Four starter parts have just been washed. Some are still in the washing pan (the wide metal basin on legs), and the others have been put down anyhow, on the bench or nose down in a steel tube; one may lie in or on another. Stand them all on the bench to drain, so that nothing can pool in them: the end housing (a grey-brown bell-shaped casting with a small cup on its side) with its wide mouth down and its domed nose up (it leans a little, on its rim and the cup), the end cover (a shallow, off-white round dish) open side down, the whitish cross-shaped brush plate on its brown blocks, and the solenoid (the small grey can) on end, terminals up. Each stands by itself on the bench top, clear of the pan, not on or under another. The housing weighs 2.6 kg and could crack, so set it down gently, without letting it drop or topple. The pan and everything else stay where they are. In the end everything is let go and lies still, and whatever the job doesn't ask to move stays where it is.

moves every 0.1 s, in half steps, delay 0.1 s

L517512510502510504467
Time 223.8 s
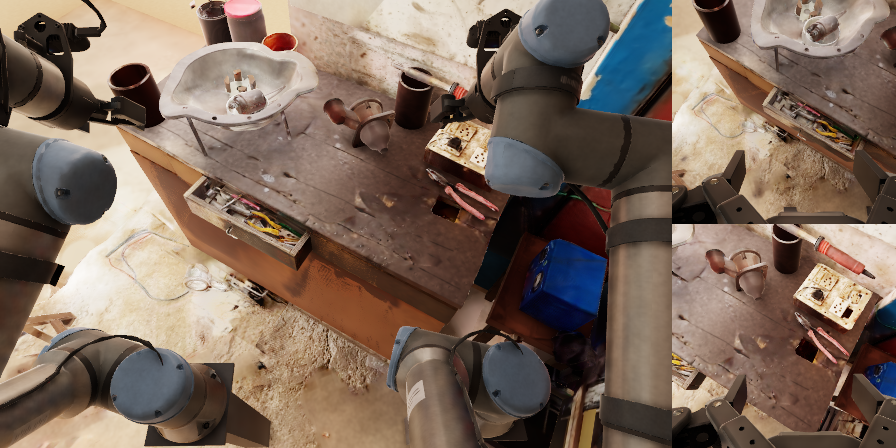C559 R554628379502587549600498500088 L404626375501586550600497502088

L538526520503522510467
L569550538507540517469
L589562547508552523486
L607576557510560527500
L610576560510562527500
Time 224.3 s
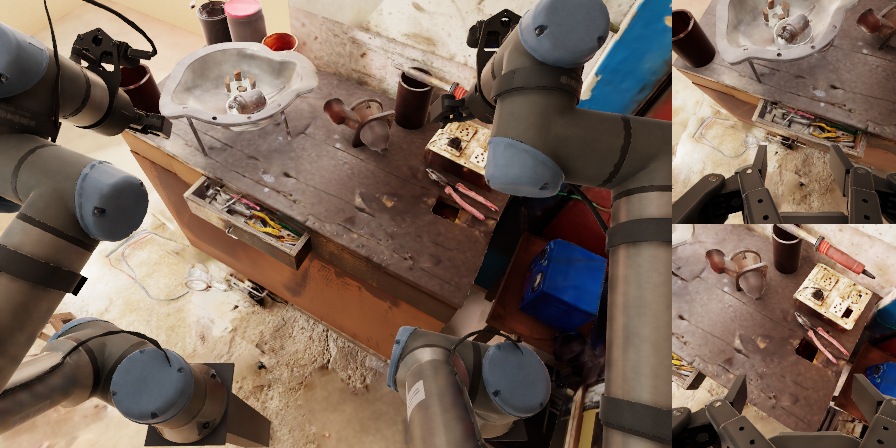C559 R554628379502587549600498500088 L419636383506584553595511472055

L610580560512562528500
L610578560513564529500
L610580560515562531500
L612578561515562531500
L612580561515560531500
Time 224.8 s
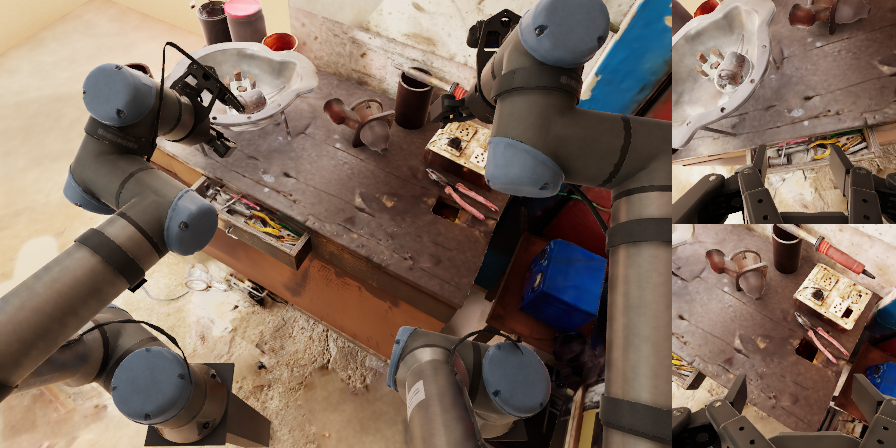C559 R554628379502587549600498500088 L441652395514581557570533437055

L611578558518562530500
L611580558518560530500
L611580558519560531500
L613580559519558531500
L611580558522560531500
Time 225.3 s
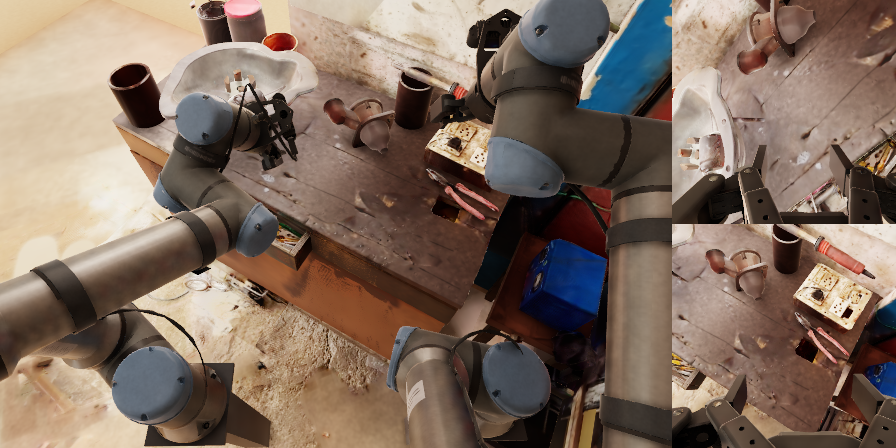C559 R554628379502587549600498500088 L467670409522577560525555420055

L611580558522558531500
L612578561523558529500
L613578559523558529500
L613578559525558530500
L613578559527556532500
